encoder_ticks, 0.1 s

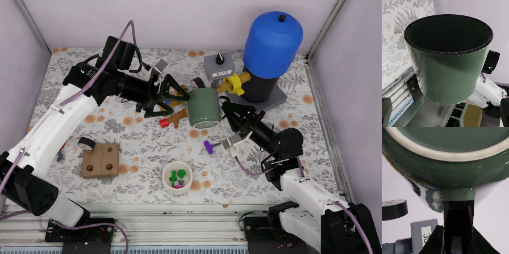R joints 16 59 18 59 -36 -83, 271 -128 305, 58 77 25, -20 -16 97, 14. L joints -29 88 95 -55 54 -40, 252 12 345, -5 -89 -45, -14 -44 89, 92. Camera -161 4 956, 49 -4 -87, -1 -100 4
2233,2717,2254,2718,1634,1104,14,1721,3055,3124,1418,2658,1593,92

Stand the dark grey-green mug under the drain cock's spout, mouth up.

2232,2721,2254,2719,1632,1104,0,1689,3080,3142,1462,2627,1546,93
